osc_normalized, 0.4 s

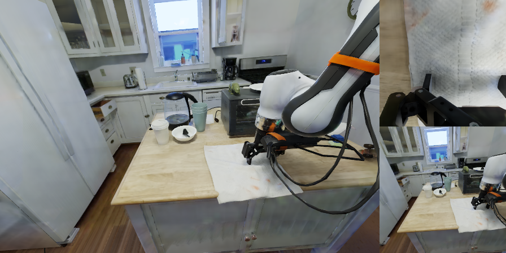R 468 6 5, 3 -1 -100, 59 81 1, 88. Camera 304 469 409, 71 -54 -46, -64 -77 -7

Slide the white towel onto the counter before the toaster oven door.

[-0.164, -0.279, 0.000, 0.001, 0.003, -0.059, -1.00]
